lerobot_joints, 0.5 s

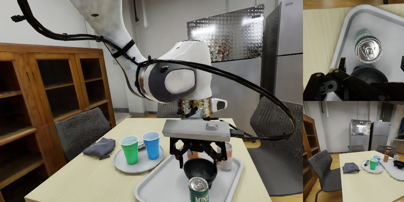R joints -19 11 -22 -138 7 149 -45, 368 -330 159, -1 0 -100, 7 100 0, 87. Camera -18 -347 464, 92 31 -23, 29 -95 -12
{"j1.pos": -19.5, "j2.pos": 11.3, "j3.pos": -21.7, "j4.pos": -138.4, "j5.pos": 7.2, "j6.pos": 149.2, "j7.pos": -45.0, "grip.pos": 100}

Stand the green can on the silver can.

{"j1.pos": -22.2, "j2.pos": 21.0, "j3.pos": -17.5, "j4.pos": -137.6, "j5.pos": 14.8, "j6.pos": 157.5, "j7.pos": -50.5, "grip.pos": 100}
